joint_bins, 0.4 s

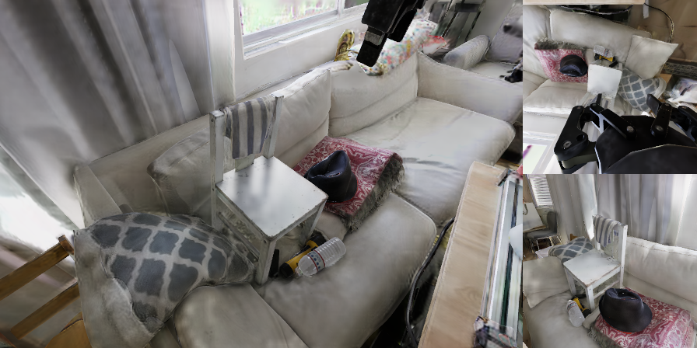R joints 7 -38 19 -140 5 116 22, 369 184 785, 23 -3 -97, 1 100 -3, 88. Camera 272 534 900, 48 -54 -69, -78 -62 -6

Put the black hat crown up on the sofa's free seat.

120 152 121 135 124 141 137 255
